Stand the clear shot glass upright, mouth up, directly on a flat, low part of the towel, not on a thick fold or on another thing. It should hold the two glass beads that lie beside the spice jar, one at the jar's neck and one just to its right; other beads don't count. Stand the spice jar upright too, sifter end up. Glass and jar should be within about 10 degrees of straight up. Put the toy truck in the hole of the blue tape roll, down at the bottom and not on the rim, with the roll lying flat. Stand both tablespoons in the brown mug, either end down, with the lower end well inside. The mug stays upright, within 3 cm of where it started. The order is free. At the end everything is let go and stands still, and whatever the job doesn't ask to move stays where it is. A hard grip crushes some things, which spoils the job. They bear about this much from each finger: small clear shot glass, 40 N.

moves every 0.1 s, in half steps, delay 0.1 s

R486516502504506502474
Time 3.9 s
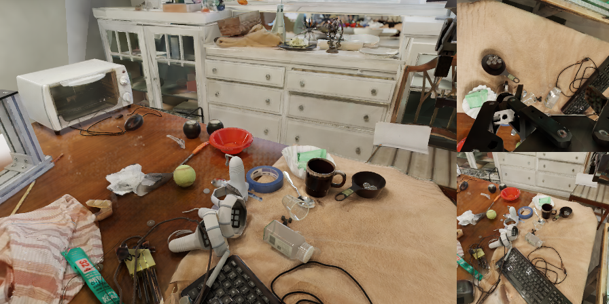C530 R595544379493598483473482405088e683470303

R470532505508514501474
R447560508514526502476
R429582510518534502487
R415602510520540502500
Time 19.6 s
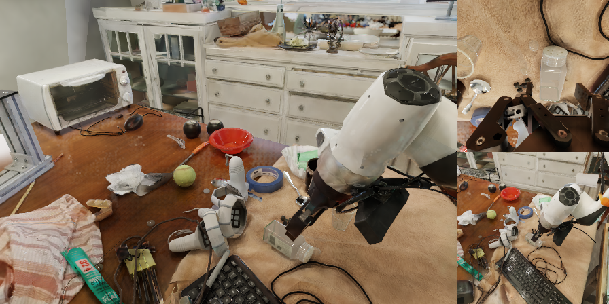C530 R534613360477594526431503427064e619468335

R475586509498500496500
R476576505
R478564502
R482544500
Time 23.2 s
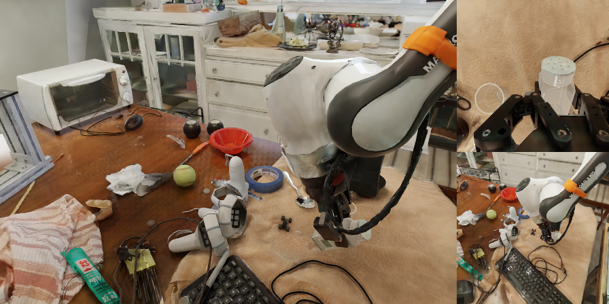C530 R557611353546589491454515412043e615472341

R565474468463482436490
R561474471462482434490
R556478476462480434490
R550484482464480434490
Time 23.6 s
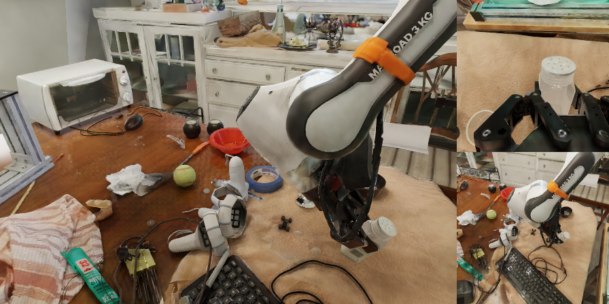C530 R567608348571568481466510407043e606480348

R537496492467480437490
R526504501471482441490
R513508509476484452490
R504510514482486462490
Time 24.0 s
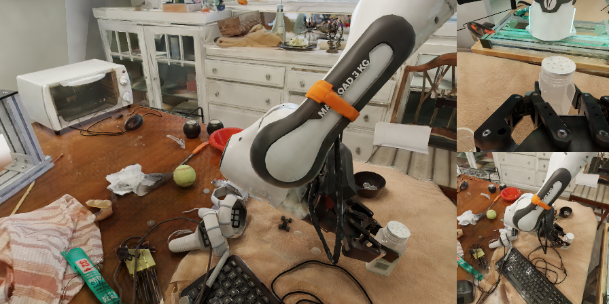C530 R574609344588541478475502403043e594493355

R498500516489490475490
R496486517496492484490
R496476519499492490490
R498468518501492494490
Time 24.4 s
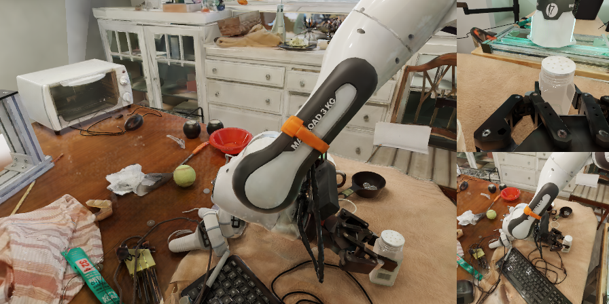C530 R574614344593530477477498403043e588504357

R502468518501492494490
R504470516501492494490
R505476511502494496490
R505484507
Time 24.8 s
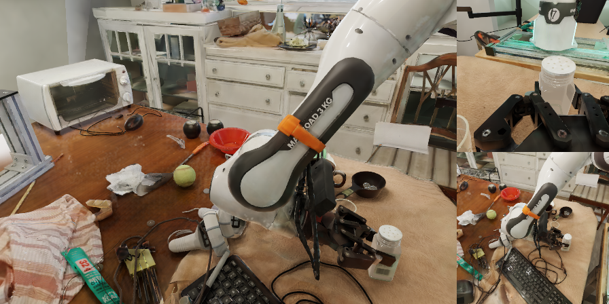C530 R574611345594528479478499402043e587505357

R505488506
R504492504
R504496502
R504498500
